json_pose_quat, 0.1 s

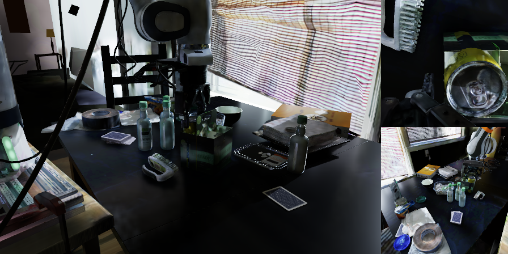R 440 -195 135, -1 0 -100, 98 22 -1, 79. Camera -100 -738 391, 66 68 -33, 72 -70 0
{"arm": {"position": [0.440, -0.195, 0.135], "rotation": [0.001, -0.624, -0.781, 0.002], "gripper": 0.079}}

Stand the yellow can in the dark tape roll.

{"arm": {"gripper": 0.039}}
